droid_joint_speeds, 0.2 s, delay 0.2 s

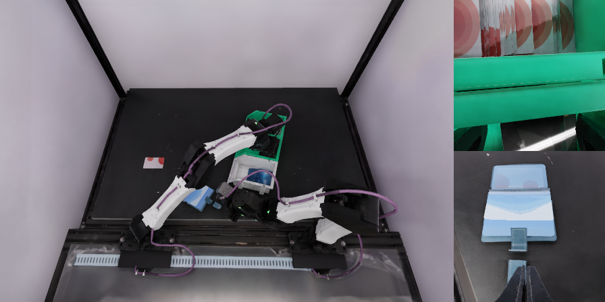R joints 73 86 26 25 10 8, 138 38 72, 41 71 -58, 87 -50 0, 0. L joints -50 150 135 -52 -6 -32, 393 -144 41, 33 -24 -91, -32 -94 13, 66. Camera -182 -3 965, 51 3 -86, 2 -100 -2

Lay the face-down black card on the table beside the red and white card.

[0.00, 0.00, 0.00, 0.00, 0.00, 0.00, 1.00, 0.00, 0.01, 0.01, 0.00, 0.00, 0.00, 0.24]
